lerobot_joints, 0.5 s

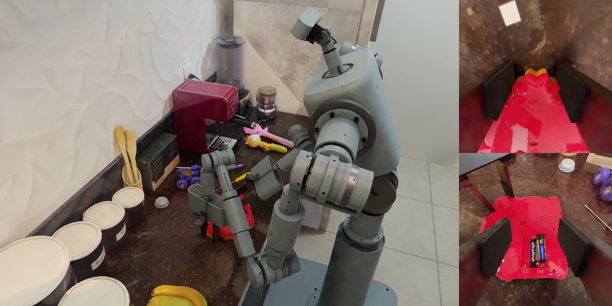R joints 133 -100 -145 -110 -16 84 25, 302 91 90, 65 35 -67, 48 -88 0, 55. L joints -125 -95 135 -119 -2 127 -119, 357 216 15, -1 0 -100, 95 -30 -1, 48. Camera -27 995 948, 31 -77 -56, -93 -37 0
{"right_j1.pos": 132.6, "right_j2.pos": -100.2, "right_j3.pos": -145.2, "right_j4.pos": -110.5, "right_j5.pos": -15.7, "right_j6.pos": 83.9, "right_j7.pos": 24.6, "right_grip.pos": 63, "left_j1.pos": -124.9, "left_j2.pos": -94.6, "left_j3.pos": 134.9, "left_j4.pos": -118.8, "left_j5.pos": -2.0, "left_j6.pos": 126.7, "left_j7.pos": -119.0, "left_grip.pos": 54}

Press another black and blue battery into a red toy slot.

{"right_j1.pos": 133.2, "right_j2.pos": -100.0, "right_j3.pos": -144.6, "right_j4.pos": -109.7, "right_j5.pos": -14.6, "right_j6.pos": 83.0, "right_j7.pos": 24.1, "right_grip.pos": 47, "left_j1.pos": -125.2, "left_j2.pos": -94.5, "left_j3.pos": 134.7, "left_j4.pos": -118.7, "left_j5.pos": -2.1, "left_j6.pos": 126.7, "left_j7.pos": -118.9, "left_grip.pos": 3}
